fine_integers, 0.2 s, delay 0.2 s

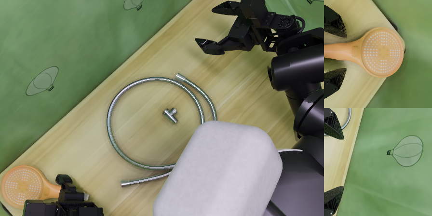R 381 -335 239, 78 23 -58, 28 -96 0, 92. L 366 283 32, 55 21 -81, 57 -80 18, 65. Camera 155 39 1118, 15 -15 -98, -70 -71 0
38093,-33462,23854,-26593,-3776,-13676,9240,36627,28258,3211,-27982,-9808,-9720,6451

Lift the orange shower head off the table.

38093,-33462,23854,-26593,-3776,-13676,9240,36508,28073,2339,-28054,-9679,-9653,6433
